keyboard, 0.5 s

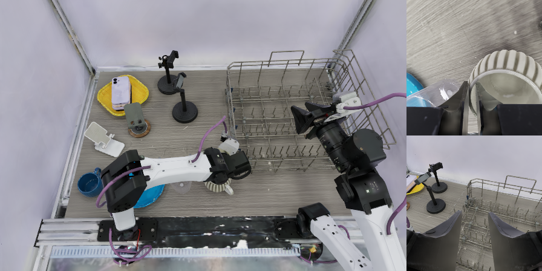R 256 576 415, -34 -6 94, 94 0 34, 35. L 4 883 366, -8 80 59, 87 34 -35, 7. Camera 968, -1 87 50, 100 1 0

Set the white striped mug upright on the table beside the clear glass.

L> d1 r1 z20
